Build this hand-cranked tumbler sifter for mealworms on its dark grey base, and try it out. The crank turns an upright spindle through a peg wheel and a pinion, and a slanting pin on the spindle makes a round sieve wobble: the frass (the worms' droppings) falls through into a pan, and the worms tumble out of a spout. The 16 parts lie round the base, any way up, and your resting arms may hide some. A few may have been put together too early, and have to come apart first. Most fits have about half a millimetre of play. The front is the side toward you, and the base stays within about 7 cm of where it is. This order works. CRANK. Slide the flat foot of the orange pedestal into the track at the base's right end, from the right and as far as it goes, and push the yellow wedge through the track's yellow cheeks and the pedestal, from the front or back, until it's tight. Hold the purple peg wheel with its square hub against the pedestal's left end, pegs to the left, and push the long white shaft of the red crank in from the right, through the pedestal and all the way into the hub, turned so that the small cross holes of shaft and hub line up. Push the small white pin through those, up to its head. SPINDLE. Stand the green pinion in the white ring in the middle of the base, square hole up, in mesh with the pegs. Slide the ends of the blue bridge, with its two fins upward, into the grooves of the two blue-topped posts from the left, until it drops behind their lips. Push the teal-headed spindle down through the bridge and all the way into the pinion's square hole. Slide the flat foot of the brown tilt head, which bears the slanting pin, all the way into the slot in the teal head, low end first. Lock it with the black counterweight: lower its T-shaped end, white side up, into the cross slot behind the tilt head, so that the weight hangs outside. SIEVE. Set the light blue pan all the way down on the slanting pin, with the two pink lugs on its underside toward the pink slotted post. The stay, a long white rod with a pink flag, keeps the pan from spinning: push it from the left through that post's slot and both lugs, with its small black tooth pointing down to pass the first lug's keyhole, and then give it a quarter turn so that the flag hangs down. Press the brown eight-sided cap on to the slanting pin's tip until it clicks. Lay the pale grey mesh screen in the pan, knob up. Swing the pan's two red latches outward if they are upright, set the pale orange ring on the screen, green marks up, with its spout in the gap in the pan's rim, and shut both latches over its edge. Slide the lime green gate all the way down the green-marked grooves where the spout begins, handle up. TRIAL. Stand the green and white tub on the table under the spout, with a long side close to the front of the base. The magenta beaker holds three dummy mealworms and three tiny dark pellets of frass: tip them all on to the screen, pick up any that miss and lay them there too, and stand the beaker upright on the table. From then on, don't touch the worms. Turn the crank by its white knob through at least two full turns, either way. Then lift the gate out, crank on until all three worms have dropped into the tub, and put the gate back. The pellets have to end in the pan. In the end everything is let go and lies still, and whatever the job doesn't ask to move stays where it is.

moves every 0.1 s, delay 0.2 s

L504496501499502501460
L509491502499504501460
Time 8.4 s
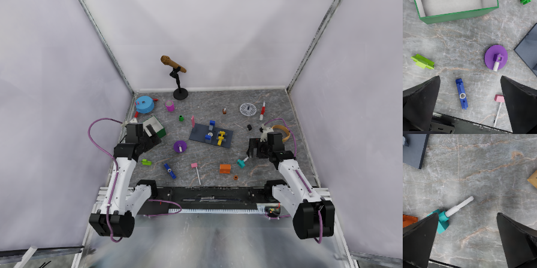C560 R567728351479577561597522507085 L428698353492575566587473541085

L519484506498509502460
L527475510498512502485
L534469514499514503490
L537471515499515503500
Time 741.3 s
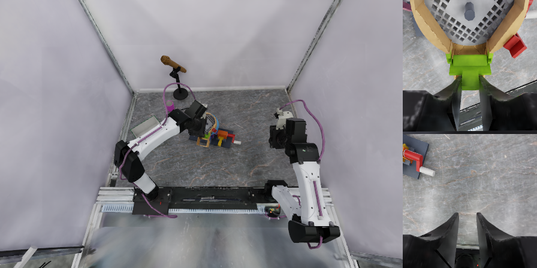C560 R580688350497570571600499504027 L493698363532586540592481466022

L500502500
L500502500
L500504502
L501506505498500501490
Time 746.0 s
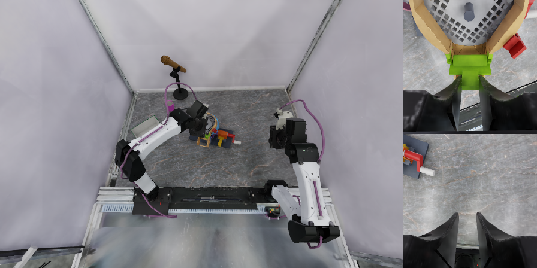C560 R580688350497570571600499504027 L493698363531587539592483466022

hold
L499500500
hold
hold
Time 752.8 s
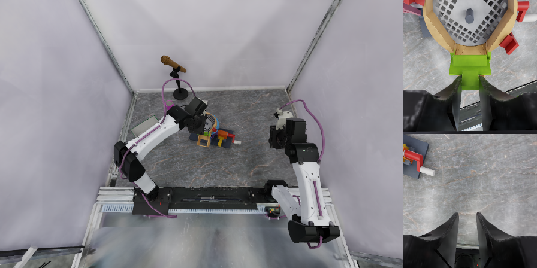C560 R580688350497570571600499504027 L492693364530586542593484467022

L501503498
L501503498
L501503498
L501503498
L501503499
L501503499
L501503499
L501503499
L501506498496500499490
L501508496492500498490
L501511495490500497490
L501509498492499498490
L500505501496498499490
L500503501
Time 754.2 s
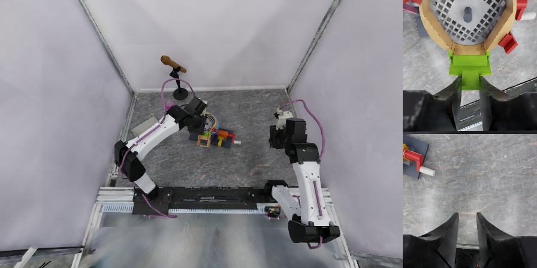C560 R580688350497570571600499504027 L492693363532586539592481467022

hold
L500502500
L500502500
L500502500
L500502500
hold
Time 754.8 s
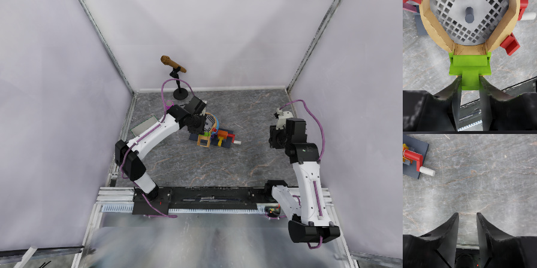C560 R580688350497570571600499504027 L492694364532587538593480468022

hold
hold
hold
hold
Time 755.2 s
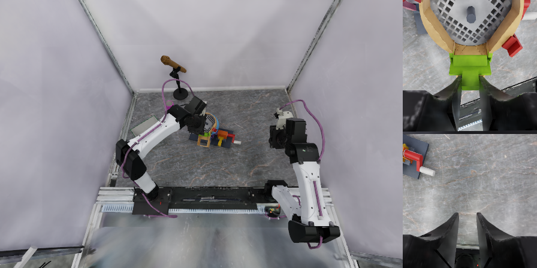C560 R580688350497570571600499504027 L492695364531587537593480469022

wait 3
L501499501501501500490
L501498501502502501490
L502498501501501500490
L502498500
hold
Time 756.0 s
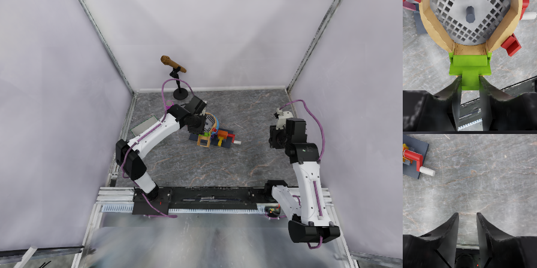C560 R580688350497570571600499504027 L492694364532587537593480469022

L501501499
L501502499
L501501499
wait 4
L500502501
L501503501
L501504501
L502505502
L502505502
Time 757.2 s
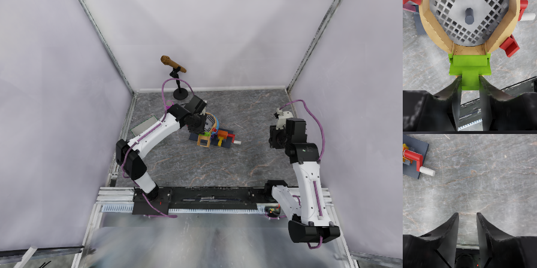C560 R580688350497570571600499504027 L493694364532587537593479469022

L502506503
L502505502
L502504502
L502504502
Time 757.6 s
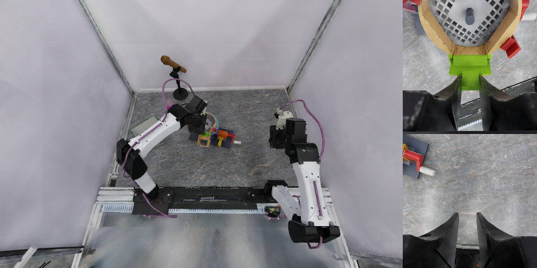C560 R580688350497570571600499504027 L493695364531587537593480469022

L502504502
L502504502
L501504501
L500504501
L501504501
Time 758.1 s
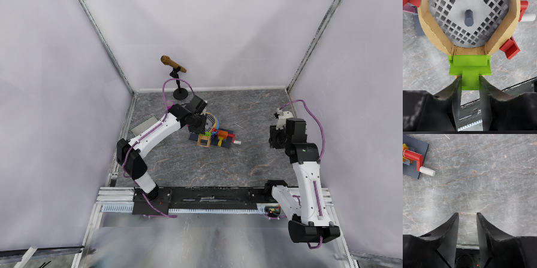C560 R580688350497570571600499504027 L493695364532587537593479469022

L501503500
L500501500
L500501500
hold
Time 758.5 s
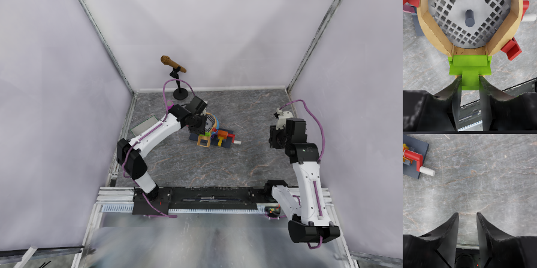C560 R580688350497570571600499504027 L493696365532587537593479469022

hold
L501502501
L502505502
L502506502
L503508503
L503508503
